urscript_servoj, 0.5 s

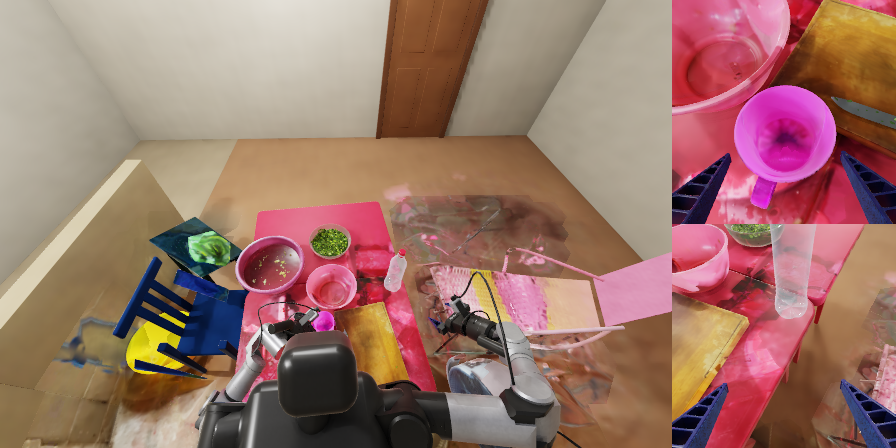R joints 48 -94 -17 -84 4 -45 -14, 339 -507 191, 69 42 -59, 51 -86 -1, 103. L joints -18 26 -27 -121 35 71 100, 362 2 98, 40 -58 -71, -82 -57 0, 103. Camera -47 -60 1240, 66 -5 -75, -9 -100 -2
servoj([0.8333, -1.6488, -0.2948, -1.4676, 0.0710, -0.7817, -0.2372]) # right
rq_move(0) # right
servoj([-0.3160, 0.4459, -0.4665, -2.1187, 0.6165, 1.2391, 1.7489]) # left
rq_move(0) # left

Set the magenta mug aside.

servoj([-0.3673, 0.3577, -0.5238, -1.9214, 0.5631, 1.1365, 1.7907]) # left
rq_move(76) # left
